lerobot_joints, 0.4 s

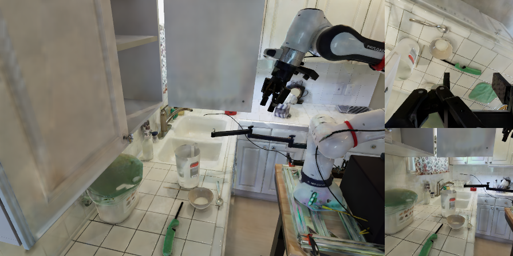R joints -3 -68 5 -146 10 94 -23, 257 54 541, 28 8 -96, -38 92 -4, 58. Camera 375 924 856, 17 -88 -44, -98 -19 0
{"j1.pos": -3.0, "j2.pos": -68.2, "j3.pos": 5.0, "j4.pos": -145.6, "j5.pos": 10.1, "j6.pos": 94.4, "j7.pos": -22.6, "grip.pos": 66}

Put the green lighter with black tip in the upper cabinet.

{"j1.pos": -8.0, "j2.pos": -62.3, "j3.pos": 19.5, "j4.pos": -146.6, "j5.pos": 14.1, "j6.pos": 102.6, "j7.pos": -6.3, "grip.pos": 65}
